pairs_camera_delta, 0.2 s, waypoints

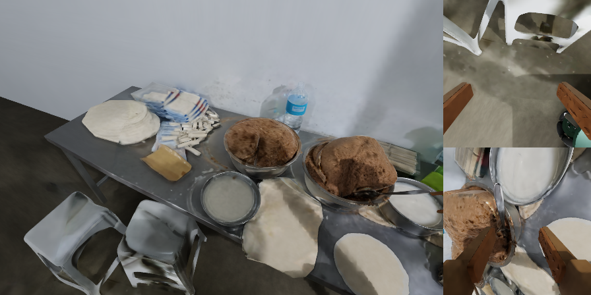R 554 139 533, 2 25 97, 11 96 -25, 36. L -420 580 703, -1 39 92, 100 0 1, 72. Base. Camera 690, 0 -72 -70

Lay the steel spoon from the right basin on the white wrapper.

R: position x=+3 y=-15 z=+3 rotation rx=+1.0 ry=+1.2 rz=+3.3 grip=-1 | L: position x=+0 y=+0 z=+0 | base forward=+0 left=+0 turn_left=+0.0
